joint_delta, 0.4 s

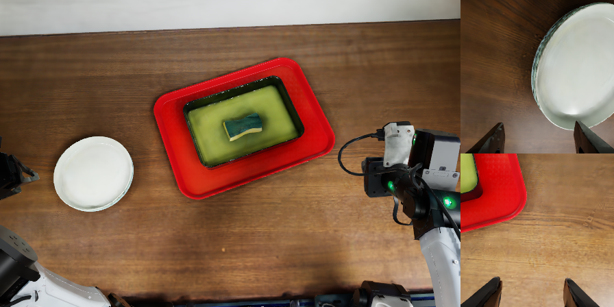R joints -10 58 47 -46 -6 -7, 268 -271 175, 56 1 -83, 2 -100 0, 42. L joints 46 110 89 -73 21 22, 282 453 122, 20 -31 -93, 39 -85 36, 49. Camera 26 25 889, 37 -1 -93, -4 -100 0

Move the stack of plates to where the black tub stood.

R500500500500500500499 L503493500493499506501
